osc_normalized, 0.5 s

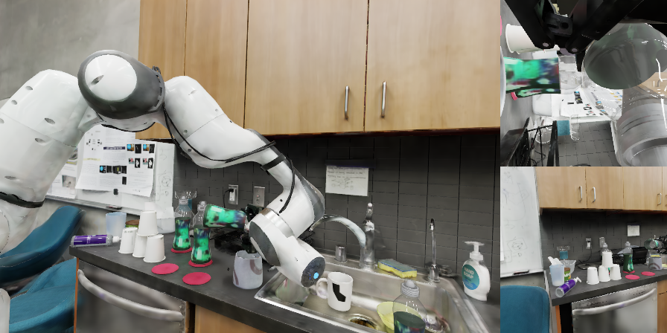R 548 -219 324, 61 78 10, 1 -14 99, 68. Camera -163 -563 499, 91 41 0, 41 -91 4

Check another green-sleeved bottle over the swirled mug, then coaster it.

[-0.056, 0.143, -0.050, 0.251, 0.100, 0.008, 0.32]
